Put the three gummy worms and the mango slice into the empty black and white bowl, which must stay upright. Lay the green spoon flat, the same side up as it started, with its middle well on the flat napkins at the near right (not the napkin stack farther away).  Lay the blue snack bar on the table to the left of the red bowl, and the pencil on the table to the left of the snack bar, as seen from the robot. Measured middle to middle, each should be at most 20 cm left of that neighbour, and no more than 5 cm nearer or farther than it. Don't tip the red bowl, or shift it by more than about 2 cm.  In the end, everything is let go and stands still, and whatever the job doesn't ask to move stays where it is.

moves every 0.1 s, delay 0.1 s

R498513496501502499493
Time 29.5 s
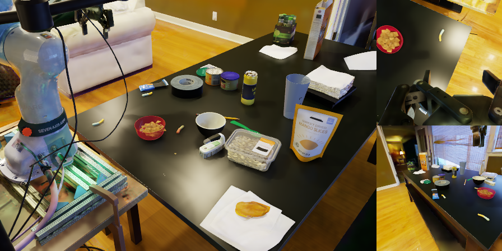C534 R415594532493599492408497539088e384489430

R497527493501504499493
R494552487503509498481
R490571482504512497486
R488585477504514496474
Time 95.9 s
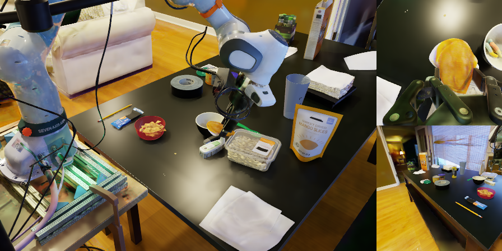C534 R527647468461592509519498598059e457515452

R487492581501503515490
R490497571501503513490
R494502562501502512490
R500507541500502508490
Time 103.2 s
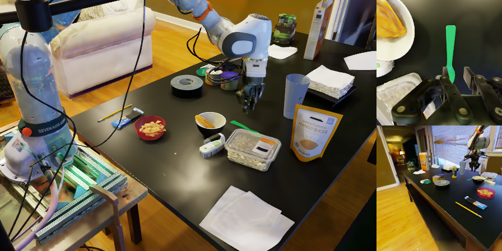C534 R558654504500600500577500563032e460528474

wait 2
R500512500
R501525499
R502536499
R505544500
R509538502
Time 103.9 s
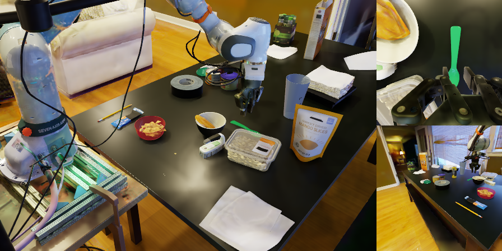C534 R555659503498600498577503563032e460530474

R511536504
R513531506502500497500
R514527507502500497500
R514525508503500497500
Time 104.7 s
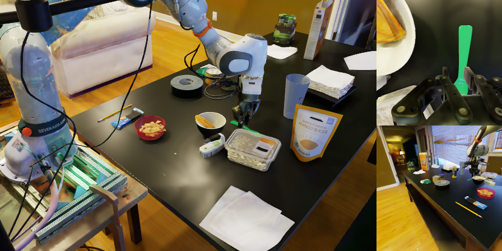C534 R555671502497600497577504564032e463537476

R513517507503501497500
R513517507503501497500
R513517507503501498500
R513515507504501498500
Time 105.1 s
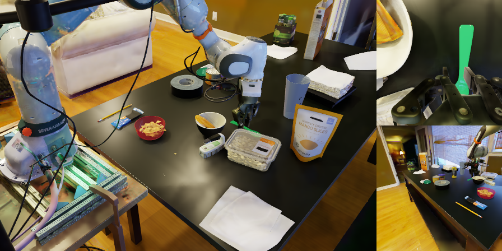C534 R555673502498600497577504564032e464538476

R513513507504501498500
R512513507504501498500
R511513506503501498500
R511513506503501498500
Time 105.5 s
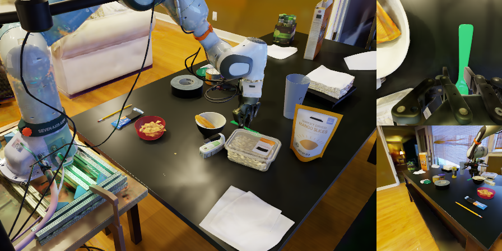C534 R555673502498600497577504564032e464539476

R511512506503501498500
R509512506503501498500
R507511504
R504505503
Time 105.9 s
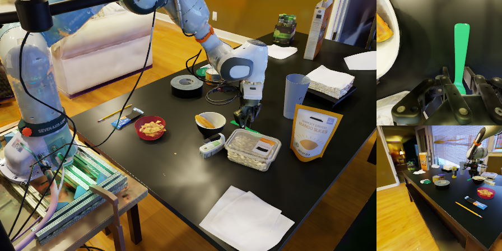C534 R557676504499600499578501563032e465541476

R502500502
hold
hold
R498500500
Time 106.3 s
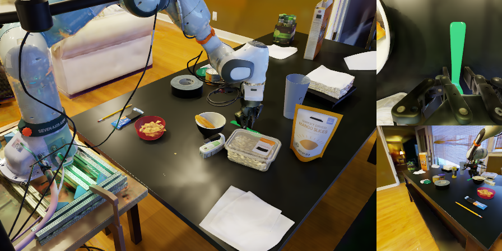C534 R558676504500600500578500563032e466543476

R498500500
R498500500
R498500500
R498500500
R498500500
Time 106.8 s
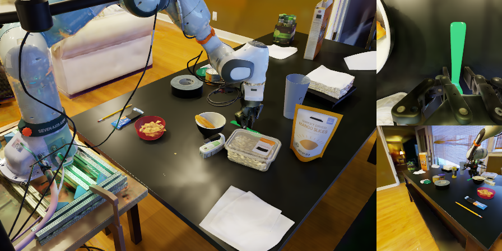C534 R558676504500600500577500563032e466543476

R498500500
R498500500500500500467
R498500500500500500467
R498501499500500500470
R497498499500500500479
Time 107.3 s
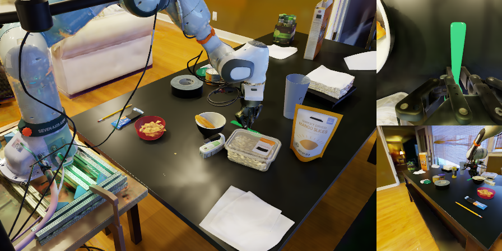C534 R559676504500600500577500563016e466542476

R497498499500500500484
R497498499500500500484
R497498499500500500484
R497498498
R497498498
R497498498
R497498498
R497498498
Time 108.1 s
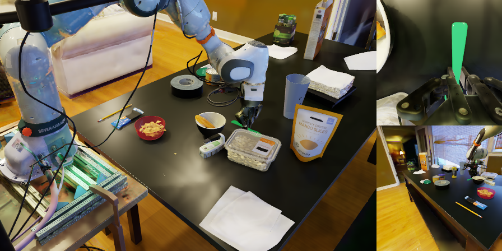C534 R559676504501600500577499563016e466542476

R497498498
R497485498
R498471499
R498445496
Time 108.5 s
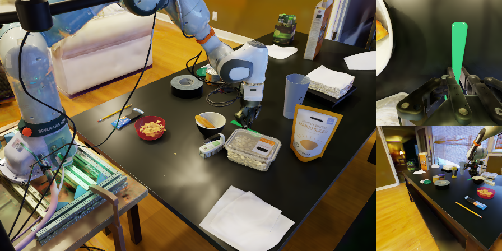C534 R558675504500600500578499563016e465540475

R499421494
R493415472
R488417450
R481441425498500502490
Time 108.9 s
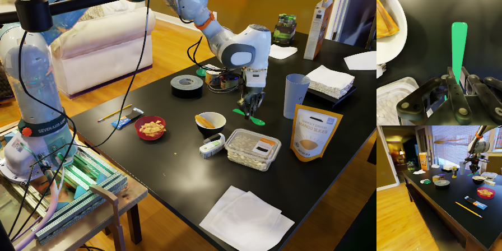C534 R559656501502600502577497563016e461529471

R477464410498500503490
R474482403498500503490
R476491404
R479493407
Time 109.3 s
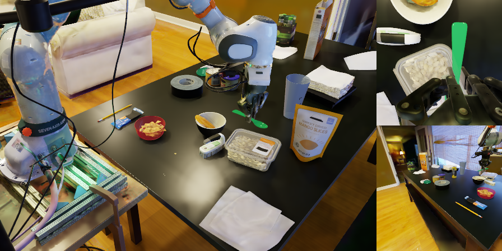C534 R553649473499600501578501563016e456517461

R482491411
R484490412
R486488413
R487488413
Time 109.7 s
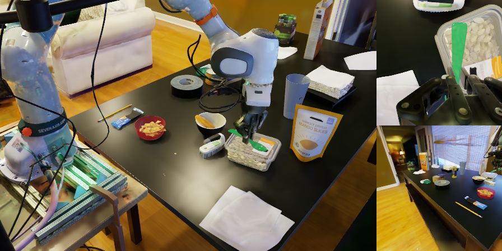C534 R547650444498600500577502563016e454513451

R488488412
R489489412
R490490412
R491498414
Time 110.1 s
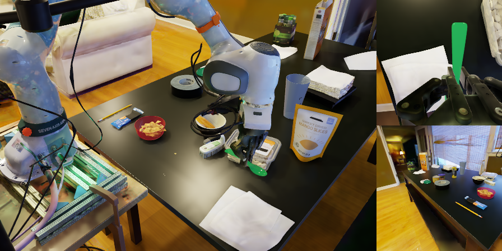C534 R541649417498600500578501563016e453511442

R492506415
R498530438
R504553459
R511562481
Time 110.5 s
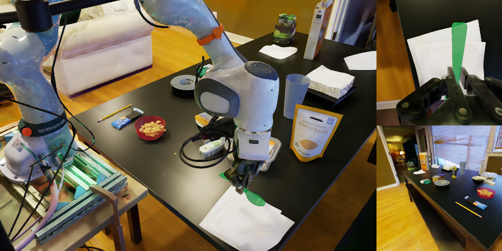C534 R535654395499600501578500563016e455514434

R516563494
R520548497
R522533496e522531500
R522516493e514521501
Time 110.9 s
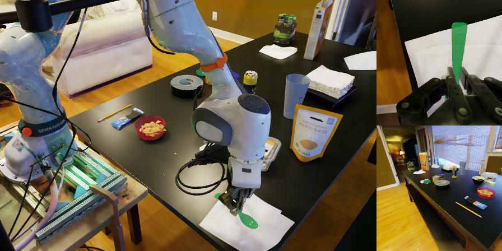C534 R534672396498600501578501563016e462522432

R521505492
R520499492
R518497492
R516497493
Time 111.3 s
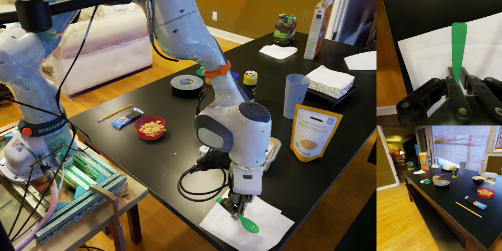C534 R536673395499600501578500563016e464525432

R513499494
R508500496
R503502498
R500501500
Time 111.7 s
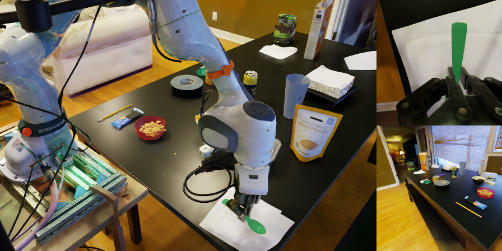C534 R539673393501600500578500563016e464526432

R498500501
R498499501
R498498501
R498498501
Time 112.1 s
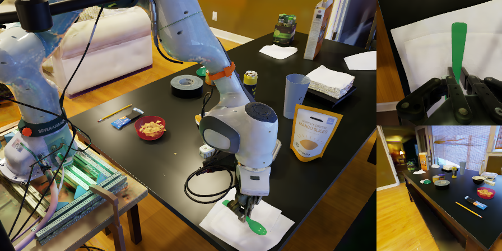C534 R539673394500600500577500563016e465527432

R498498501
R499498501
R499498501
R499498501
R499498501
R499498501500500500520
R499498501500500500520
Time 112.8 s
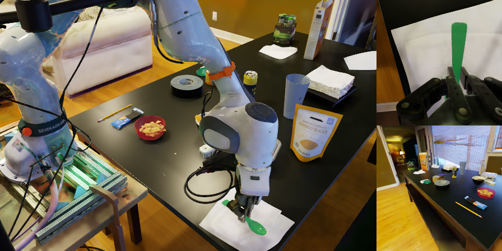C534 R539673394499600500577500563016e465527432

R499498501500500500520
R499498501500500500512
R499483501
R498469501
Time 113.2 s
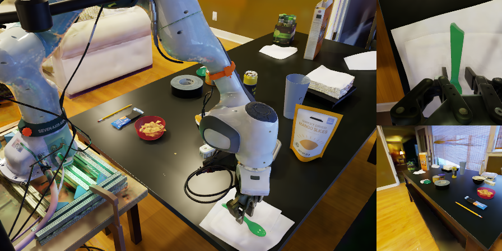C534 R539673394500600500577500563036e464525432

R498442501
R496420501
R494413501499500500540
R492414501499500500540
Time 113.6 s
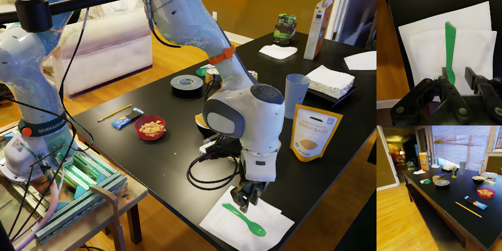C534 R541655393500600501577499564039e458518434

R490434502499501501540
R489454501499501501540
R491478500498501501532
R492494498497501501523
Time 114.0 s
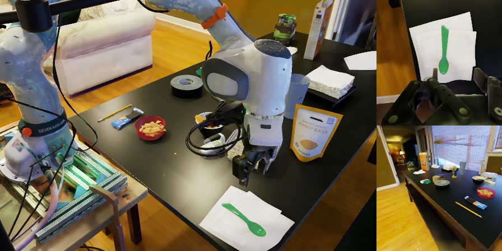C534 R540635394501600502577498564073e449508436

R494502497497501502515
R496505497497501502506
R498503496497501501500
R499502495497501501500
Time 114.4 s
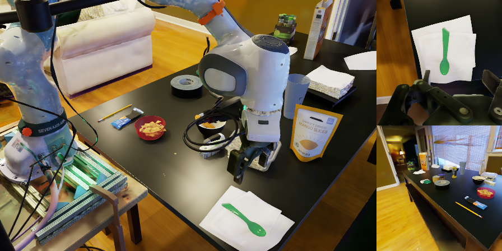C534 R539635395500600502577499564088e448506436

R500502496
R501502497
R501502498
R502502498
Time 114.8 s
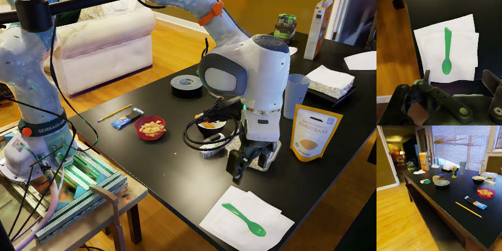C534 R538635394499600500577501563088e448506436

R502502498
R502502499
R502502499
R502502499
R502501499
hold
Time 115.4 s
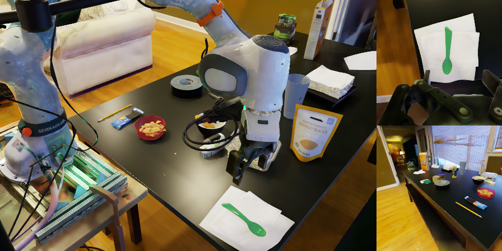C534 R539636394499600500577501563088e448506436

hold
hold
hold
hold
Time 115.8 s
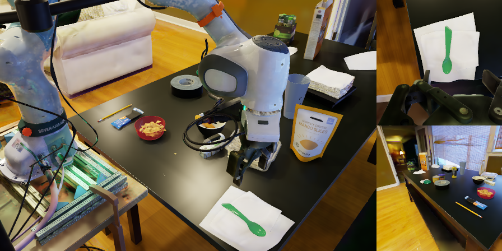C534 R539636394500600500577501563088e448507436

hold
hold
hold
hold
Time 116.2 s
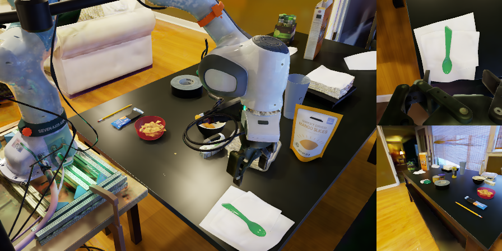C534 R539636394500600500577501563088e448507436

hold
hold
hold
hold
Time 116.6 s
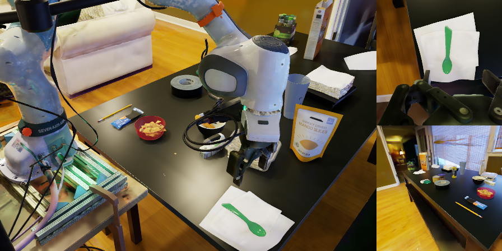C534 R539636394500600500577501563088e448507436

hold
hold
hold
hold
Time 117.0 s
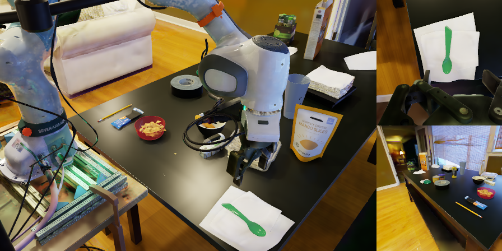C534 R539636394500600500577501563088e448507436

done
